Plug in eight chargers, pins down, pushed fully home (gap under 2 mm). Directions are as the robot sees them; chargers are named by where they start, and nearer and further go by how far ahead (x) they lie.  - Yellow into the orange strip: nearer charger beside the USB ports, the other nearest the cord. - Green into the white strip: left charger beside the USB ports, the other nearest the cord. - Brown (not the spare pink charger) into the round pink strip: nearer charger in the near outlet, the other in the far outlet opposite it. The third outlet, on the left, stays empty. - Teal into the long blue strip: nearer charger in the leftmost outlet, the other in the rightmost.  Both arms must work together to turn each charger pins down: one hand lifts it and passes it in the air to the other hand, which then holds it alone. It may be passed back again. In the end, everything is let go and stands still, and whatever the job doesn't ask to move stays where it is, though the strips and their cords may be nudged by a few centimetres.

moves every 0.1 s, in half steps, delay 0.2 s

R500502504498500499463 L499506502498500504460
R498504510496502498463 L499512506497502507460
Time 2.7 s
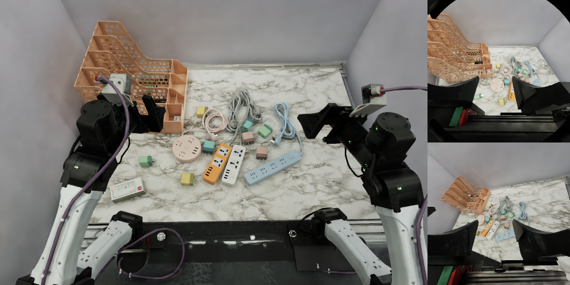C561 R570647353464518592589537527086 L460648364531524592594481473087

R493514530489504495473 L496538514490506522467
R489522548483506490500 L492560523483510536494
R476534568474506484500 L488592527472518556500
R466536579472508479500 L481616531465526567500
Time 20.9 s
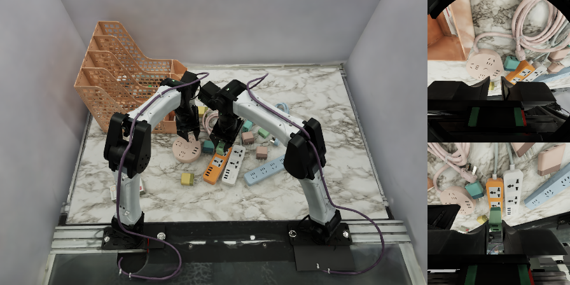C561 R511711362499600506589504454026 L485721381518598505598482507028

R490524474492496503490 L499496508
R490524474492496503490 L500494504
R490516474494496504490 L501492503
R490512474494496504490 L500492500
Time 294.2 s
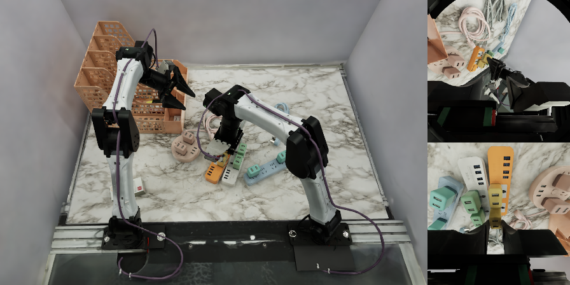C561 R518717369493598481409501541027 L485687397584554497553420527057

R498502499
R496500498
R495500496
R495500496
R497500497
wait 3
R498502499
R498504499
R498506499
R498508499
R499510497
R502512496
R502514496
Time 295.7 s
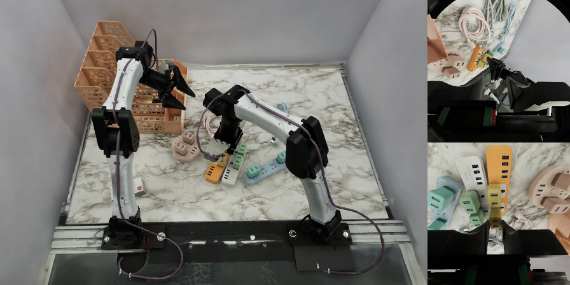C561 R518717370493598482409501542026 L485687397584554497553420527057

R501514498
R498516499
R498518499
R499524497
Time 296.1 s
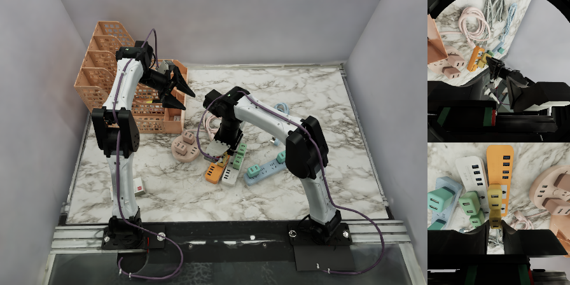C561 R518719370493598481409501542027 L485687397584554497553420527057

R499528497
R499530497
R498536499
R498544499
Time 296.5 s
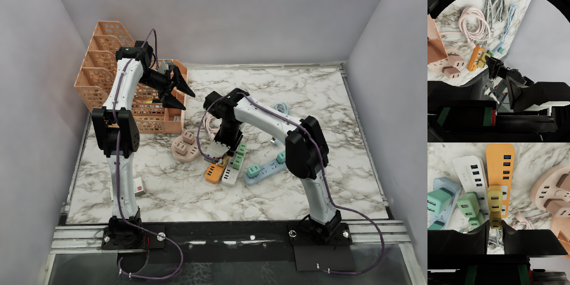C561 R518721369492598482409501542027 L485687397584554497553420527057

R498550499
R499558497
R499564497495500496490
R499572497494500495490
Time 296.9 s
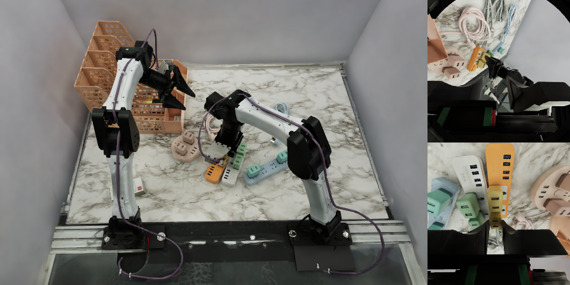C561 R519721369491598483409499542026 L485687397584554497553420527057

R498576499494500495490
R499578497494500495490
R499586497494500495490
R499594497494500493490
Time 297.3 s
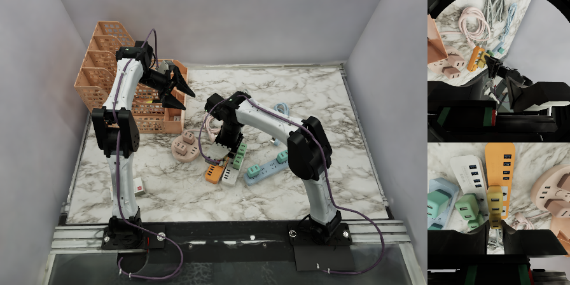C561 R519722369491598484409498542026 L485687397584554497553420527057

R498602499493500492490
R500500500500500500490
hold
hold
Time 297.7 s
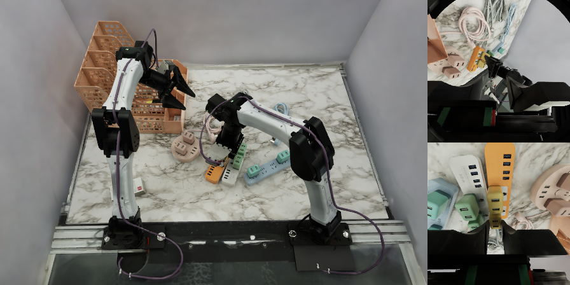C561 R519722369489598485409497542026 L485687397584554497553420527057

R497504501
R497504501500500500514
R497504501500500500511
R497504501500500500510
R499504502
R499504502
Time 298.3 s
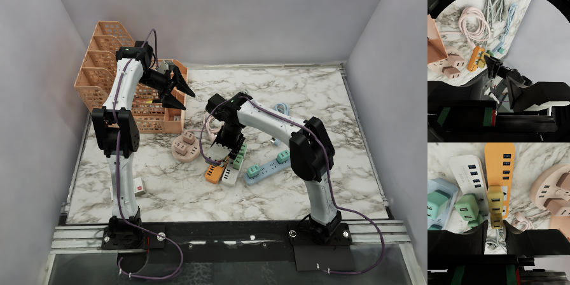C561 R519722369489598485409497542037 L485687397584554497553420527057

R499504502
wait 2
R499498502
R500492500
R497468501
R500446500
R483418475502492501500
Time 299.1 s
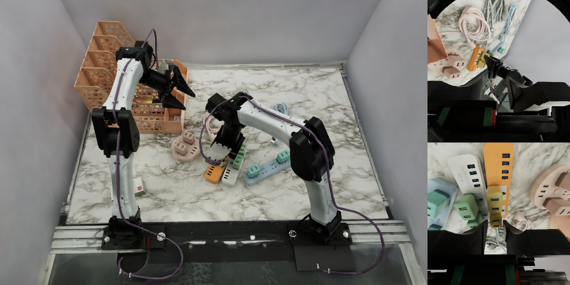C561 R518721370489598486410496542037 L485687397584554497553420527057

R469406448502484501500
R475408438500484500500
R484402444499486502500
R525430485496502498500
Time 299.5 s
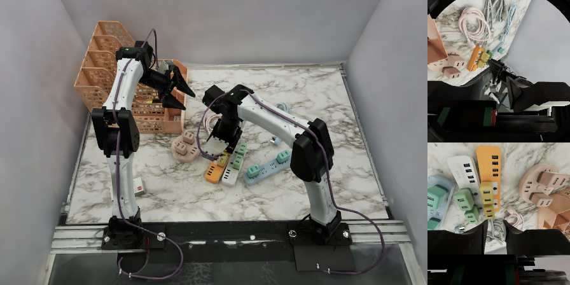C561 R513711370486598489408491539037 L485687397584554497553420527057

R557456515495514496500
R569480527493518492500
R567490531493518492500
R555490525494516495500
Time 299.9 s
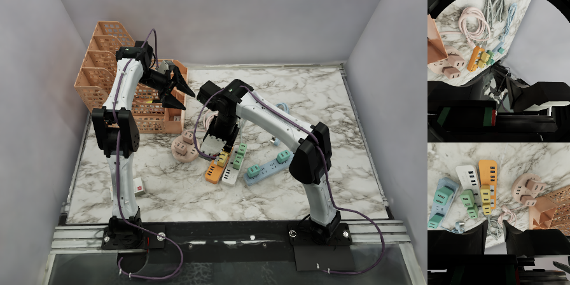C561 R513703368485598489408490538037 L485687397584554497553420527057

R541494516494512495500
R535500509494510495500
R528504506494508495500
R528506506492508494500
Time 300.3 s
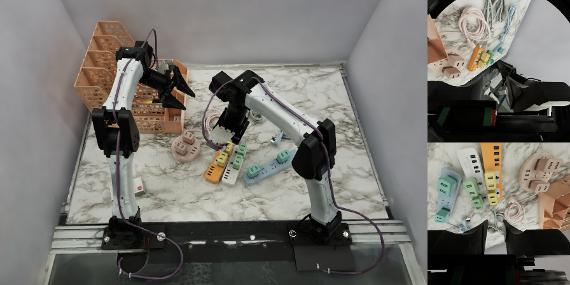C561 R520701374486598489411492545037 L485687397584554497553420527057

R526508505492508494500
R522508501492506494500
R522508501494506495500
R522506501494506495500
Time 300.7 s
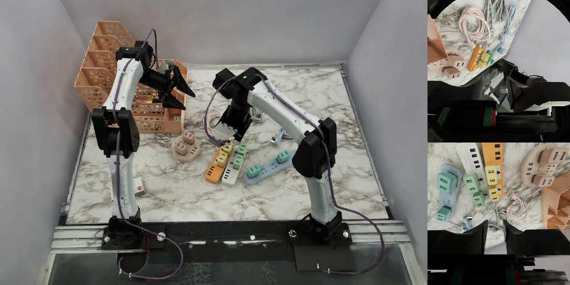C561 R523702376486598489413493549037 L485687397584554497553420527057

R522506501494506495500
R518506499494504495500
R515504496494502495500
R511504494495502498500
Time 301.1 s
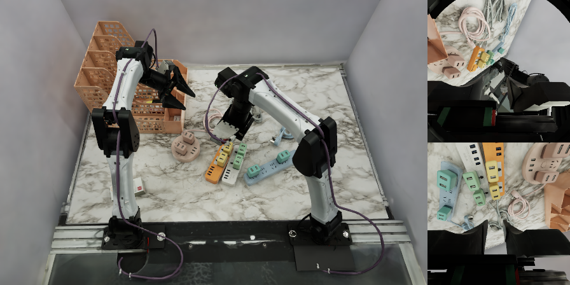C561 R524702377486598489414494550037 L485687397584554497553420527057

R510502493495502498500
R510502492495502498500
R510502493495502498500
R507502494
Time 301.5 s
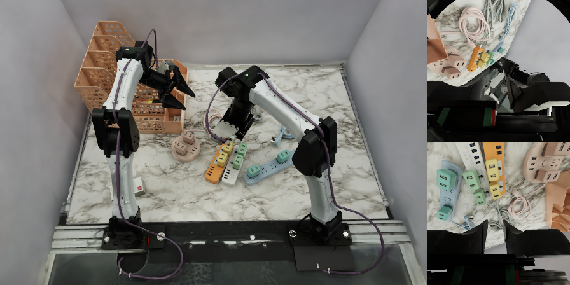C561 R525702377487598488414494550037 L485687397584554497553420527057

R504502495
hold
hold
hold
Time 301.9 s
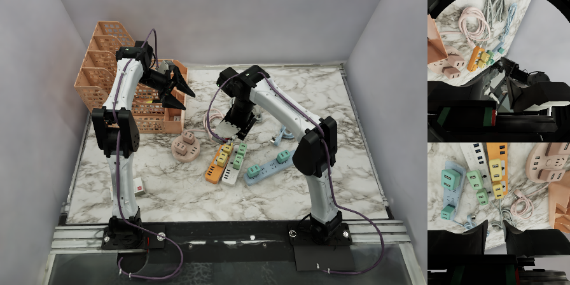C561 R526702376488598487414496551037 L485687397584554497553420527057

hold
hold
hold
hold
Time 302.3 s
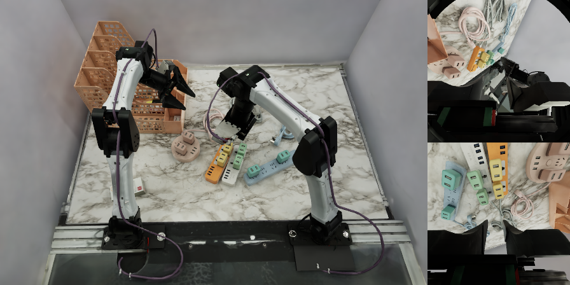C561 R526702376488598487414496551037 L485687397584554497553420527057

hold
hold
hold
hold
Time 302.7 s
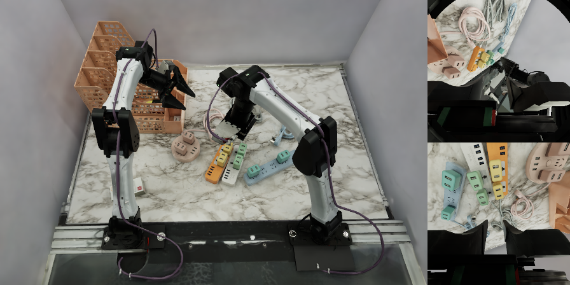C561 R526702376488598486414496551037 L485687397584554497553420527057

hold
hold
hold
hold
